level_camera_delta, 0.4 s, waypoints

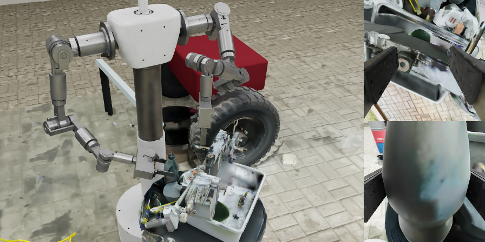R -47 1155 1290, 95 30 2, 2 0 -100, 70. L 87 913 1209, -3 99 -14, 3 14 99, 53. Camera 1254, 0 57 83, 100 0 0

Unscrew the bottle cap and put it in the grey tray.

R503502507499500498494 L406539559512490499501
